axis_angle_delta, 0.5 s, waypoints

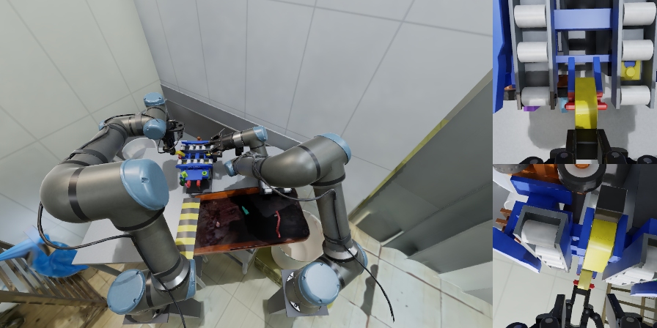R 615 117 218, 9 90 -43, -97 -2 -24, 40. L 616 293 202, 1 1 -100, -100 -1 -1, 21. Camera -92 -51 951, 63 -4 -77, -4 -100 2

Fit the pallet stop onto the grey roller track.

right position: 0.0 0.0 0.0; gripper: 4.0
left position: -0.1 -0.1 -0.9; rotation: 0.96 -0.13 0.26 1.3; gripper: 0.0
